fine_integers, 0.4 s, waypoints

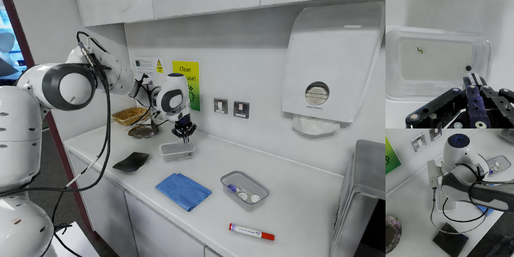R 679 111 87, 15 5 -99, 85 -52 10, 3. Camera 58 -550 574, 65 64 -42, 69 -73 -4
67937,11103,8713,27047,15165,2393,305

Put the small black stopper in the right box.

68257,11110,8723,24667,18918,2146,2038
